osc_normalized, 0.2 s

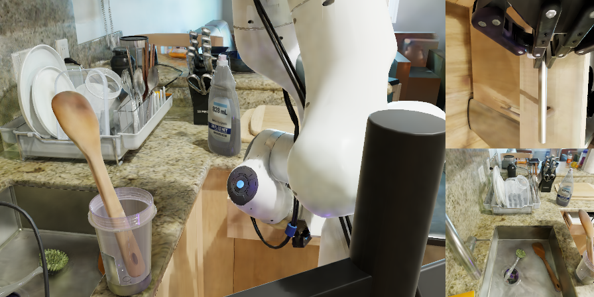R 342 -202 70, 27 -73 -63, 57 -41 71, 13. Camera -348 383 644, 83 -41 -39, -44 -90 0

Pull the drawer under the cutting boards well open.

[-0.041, 0.031, 0.000, 0.021, 0.032, -0.002, 1.00]
